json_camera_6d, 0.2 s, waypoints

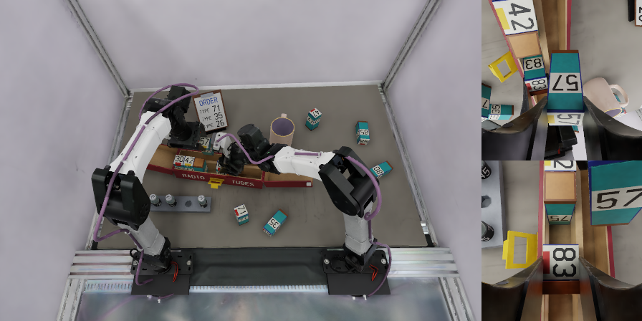R -64 18 992, -82 13 56, 17 -87 46, 36. L -130 -57 941, 13 27 95, 15 -96 25, 35. Camera 965, -5 -49 -87
{"right": {"position": [-0.064, 0.018, 0.992], "rotation": [-0.547, -0.470, -0.693, 0.169, -0.872, 0.459], "gripper": 0.036}, "left": {"position": [-0.130, -0.057, 0.941], "rotation": [-0.980, -0.109, 0.169, 0.150, -0.956, 0.250], "gripper": 0.035}}

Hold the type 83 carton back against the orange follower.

{"right": {"position": [-0.043, 0.024, 0.992], "rotation": [-0.596, -0.475, -0.648, 0.163, -0.861, 0.481], "gripper": 0.024}, "left": {"position": [-0.109, -0.051, 0.923], "rotation": [-0.982, -0.103, 0.159, 0.138, -0.963, 0.230], "gripper": 0.024}}
